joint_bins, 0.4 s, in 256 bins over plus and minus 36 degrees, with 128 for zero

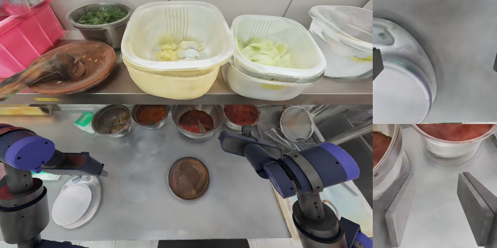R joints 133 -107 -106 -89 -32 102 39, 548 -90 198, 67 -15 -73, -26 -96 -4, 33. L joints 58 81 -91 -108 -13 139 -19, 419 474 122, 0 1 -100, -2 -100 -1, 90. Camera 299 115 665, 54 -1 -84, -1 -100 1

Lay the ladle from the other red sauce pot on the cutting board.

136 124 126 154 139 94 113 96 128 128 128 128 128 128 128 255
